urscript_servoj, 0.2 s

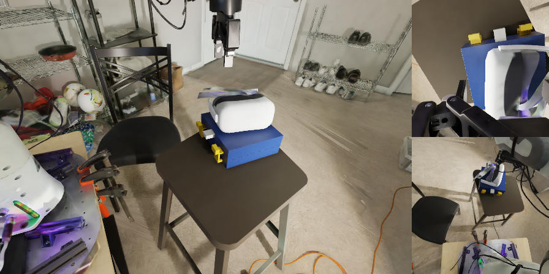R joints -4 0 0 -115 -5 113 18, 545 -55 251, -3 -9 -100, 32 94 -9, 87. Camera 223 -494 441, 41 65 -64, 86 -52 3
servoj([-0.0665, 0.0024, 0.0011, -2.0060, -0.0877, 1.9790, 0.3177])
rq_move(1)

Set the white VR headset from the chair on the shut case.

servoj([-0.0665, 0.0022, 0.0000, -2.0060, -0.0846, 1.9788, 0.3165])
rq_move(0)
